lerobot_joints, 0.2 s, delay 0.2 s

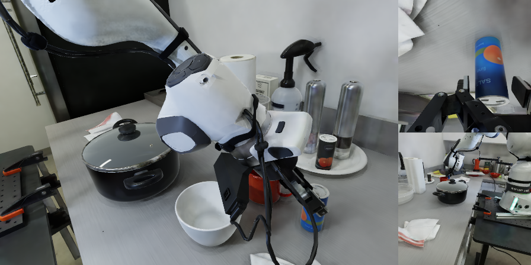R joints -47 57 12 -93 26 189 -39, 613 -511 71, 52 -34 -78, 53 85 -1, 58. Camera 262 -668 396, 50 74 -44, 80 -59 -9
{"j1.pos": -47.4, "j2.pos": 56.6, "j3.pos": 12.3, "j4.pos": -93.1, "j5.pos": 25.6, "j6.pos": 189.4, "j7.pos": -39.4, "grip.pos": 66}

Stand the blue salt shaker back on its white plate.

{"j1.pos": -49.1, "j2.pos": 49.1, "j3.pos": 13.8, "j4.pos": -101.0, "j5.pos": 25.7, "j6.pos": 189.6, "j7.pos": -39.6, "grip.pos": 67}
